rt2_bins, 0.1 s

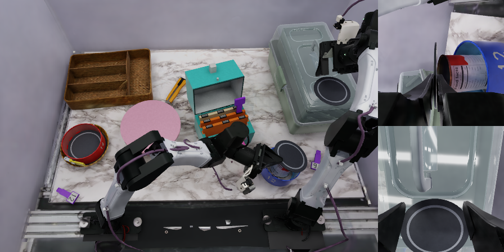R 446 -443 242, 57 5 -82, 10 -99 1, 81. L 157 -241 141, -40 -89 -21, -11 28 -95, 3. Camera -156 38 956, 48 0 -88, -1 -100 -1

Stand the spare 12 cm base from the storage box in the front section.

0 128 128 128 128 128 128 0 128 128 128 128 127 128 255
